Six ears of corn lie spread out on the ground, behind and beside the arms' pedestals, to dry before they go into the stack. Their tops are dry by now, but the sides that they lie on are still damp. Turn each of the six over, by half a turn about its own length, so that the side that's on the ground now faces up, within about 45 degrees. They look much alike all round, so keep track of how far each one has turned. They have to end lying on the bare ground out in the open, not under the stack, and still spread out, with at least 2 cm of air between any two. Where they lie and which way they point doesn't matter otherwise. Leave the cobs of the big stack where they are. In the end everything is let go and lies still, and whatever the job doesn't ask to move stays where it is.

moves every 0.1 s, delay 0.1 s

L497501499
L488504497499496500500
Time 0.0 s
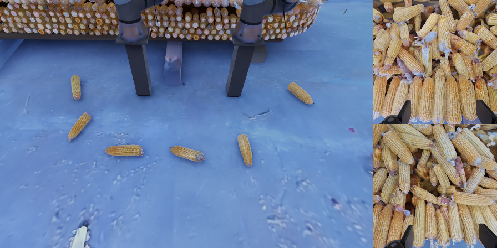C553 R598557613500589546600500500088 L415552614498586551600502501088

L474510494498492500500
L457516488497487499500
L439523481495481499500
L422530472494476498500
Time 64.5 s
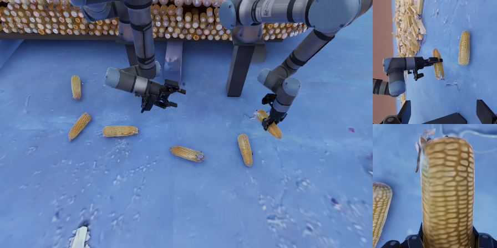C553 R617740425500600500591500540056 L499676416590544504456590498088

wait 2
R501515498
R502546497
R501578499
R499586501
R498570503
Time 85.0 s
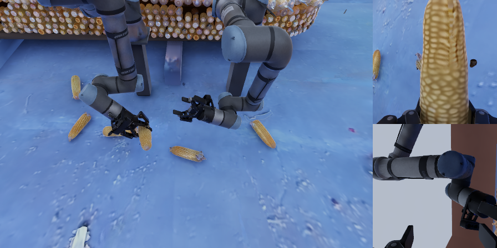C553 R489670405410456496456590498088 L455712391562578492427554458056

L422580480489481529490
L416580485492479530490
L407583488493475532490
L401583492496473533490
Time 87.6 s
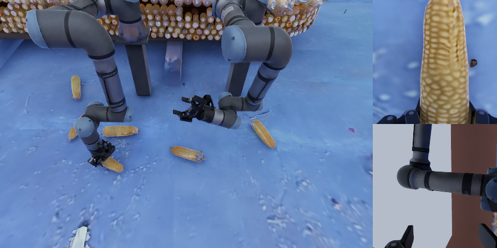C553 R489670405410456496456590498088 L394763384500600500449500414056

L500480499500500500532
L500461499500500500514
L500442499
L500429498
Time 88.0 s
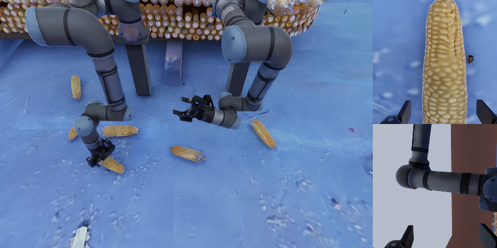C553 R489670405410456496456590498088 L394760384500600500449500414088

L500442499
L500458499
L500475499
L500487499
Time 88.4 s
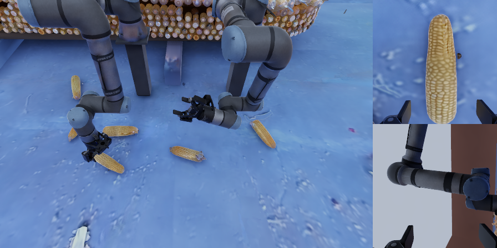C553 R489670405410456496456590498088 L394746384500600500449500414088

L500494499
hold
L500503499
L500504500
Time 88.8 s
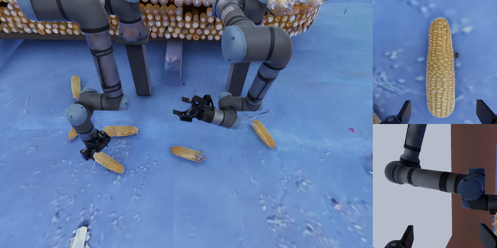C553 R489670405410456496456590498088 L394742384500600500449500414088

L500505500
L500505500
L500505501
L500503501
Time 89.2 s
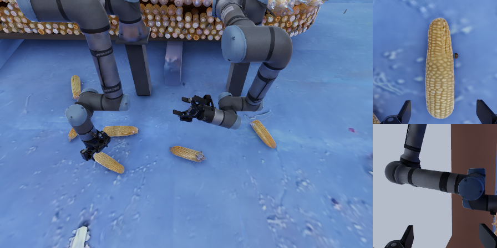C553 R489670405410456496456590498088 L394743384500600500449500414088

hold
hold
hold
hold
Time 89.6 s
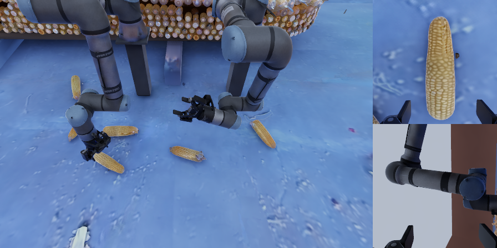C553 R489670405410456496456590498088 L394744384500600500449500414088

hold
L495499503500502500500
L482499512500510500500
L463500527500521500500
L441500545500534500500
L423500564500547500500
L411500582499558500500
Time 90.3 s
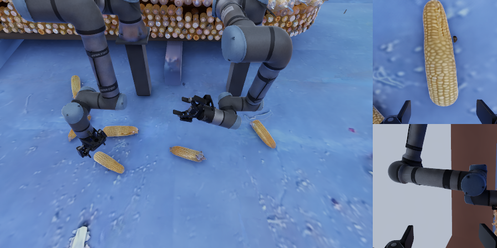C553 R489670405410456496456590498088 L386744390500600501437501422088

L406499598499566500500
L427499579499553500500
L431498586500555500500
L437497591500556500500
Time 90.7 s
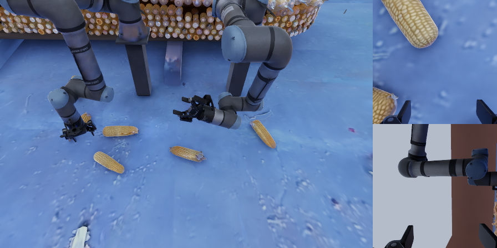C553 R489670405410456496456590498088 L365744410500600500408500461088

L440495597500558500500
L447494597500557500500
L457494586500550500500
L470495566500539500500
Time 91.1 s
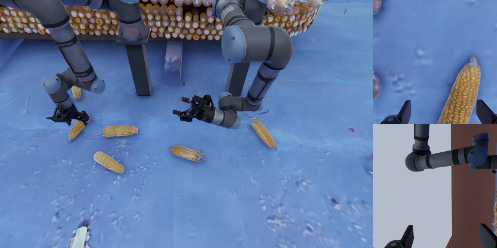C553 R489670405410456496456590498088 L351744432500600501400500506088

L481496544500526500500
L489497525499515501500
L494498512499508501500
L497498505499504501500
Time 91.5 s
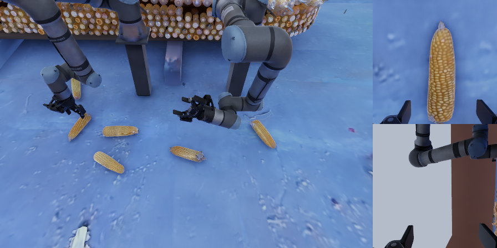C553 R489670405410456496456590498088 L345743445500600501405500532088

L498499502
hold
hold
hold
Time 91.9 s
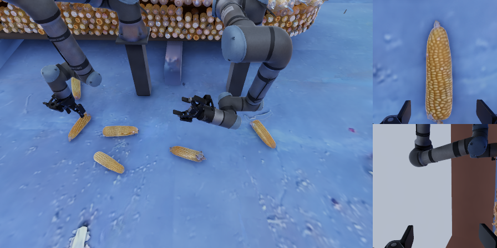C553 R489670405410456496456590498088 L344742446500600500406500534088

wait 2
L501513500
L502542501
L505571504
L507579506
L506564505
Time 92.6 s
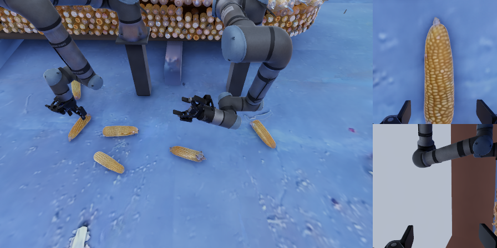C553 R489670405410456496456590498088 L345750446500600500406500534088

L505543504
L504524503
L502512501
L502506501
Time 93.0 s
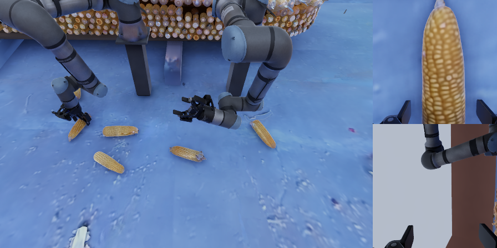C553 R489670405410456496456590498088 L346763448500600500406500534088

L501502500
hold
hold
L500498500
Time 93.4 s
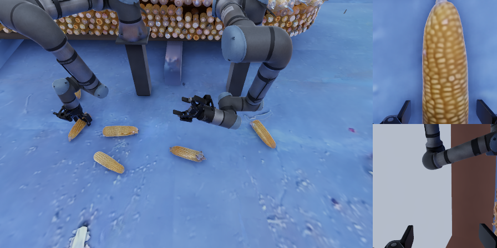C553 R489670405410456496456590498088 L346764448500600500406500534088

L500498500
L500498500
L499498499
L499498499
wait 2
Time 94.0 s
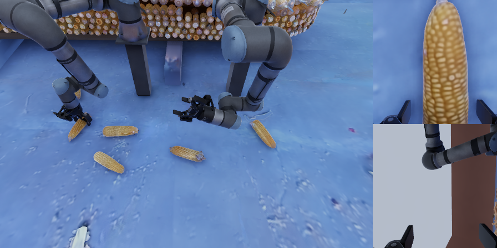C553 R489670405410456496456590498088 L346764448500600500406500534088

hold
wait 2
L500501500500500500460
L500501500500500500460
L500501500500500500460
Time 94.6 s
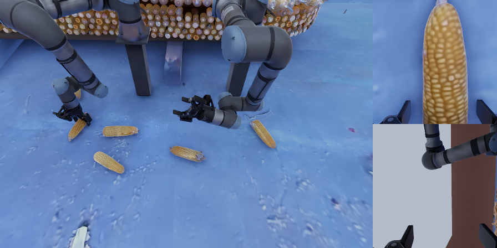C553 R489670405410456496456590498088 L346764448500600500406500534088

hold
L500501500500500500460
L500501501500500499460
L500501501501500500460
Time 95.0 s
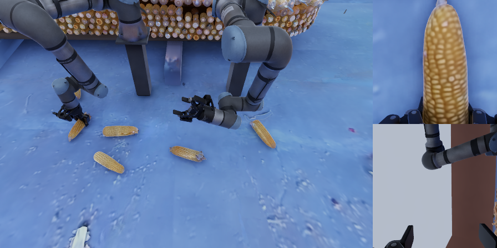C553 R489670405410456496456590498088 L346764447500600500406500534051

L501500501501500500460
L501490501501500500460
L501480501
L501480501
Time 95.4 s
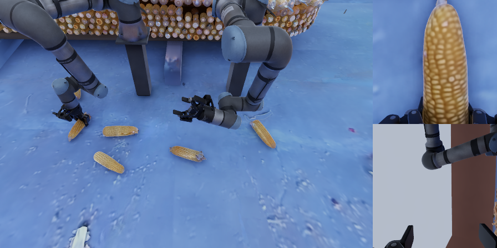C553 R489670405410456496456590498088 L346763448500600500406500534051

L499483499
L499489499
L499494499
L499496499
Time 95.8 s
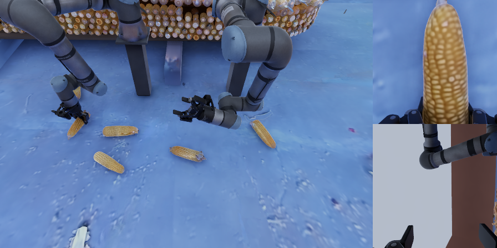C553 R489670405410456496456590498088 L346760448500600501406500534051

L500497499
L500498499
hold
hold
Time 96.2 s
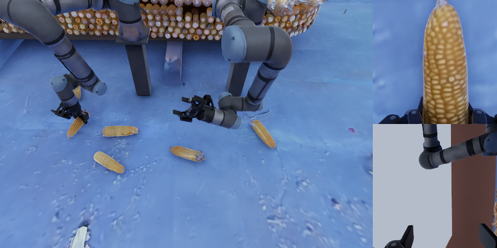C553 R489670405410456496456590498088 L346759448500600500406500534051

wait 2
L504498493498499499490
L518490477496499496490
L540478453491497491490
L568463427487496485490
L601445406483494478490
